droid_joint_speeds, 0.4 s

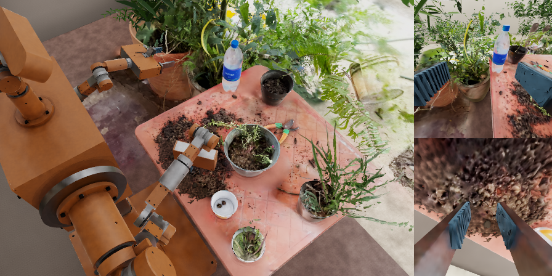R joints 115 -119 -100 -68 -20 100 -20, 349 -4 56, -1 1 -100, 64 -77 -1, 33. L joints -70 -88 105 -138 22 50 -16, 473 399 282, 94 2 -34, 2 -100 -1, 88. Camera 67 -482 1189, 30 43 -85, 82 -57 0

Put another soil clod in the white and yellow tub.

[0.02, -0.03, -0.06, 0.09, 0.02, -0.04, 0.09, 0.63, 0.00, 0.00, 0.00, 0.00, 0.00, 0.00, 0.00, 0.00]
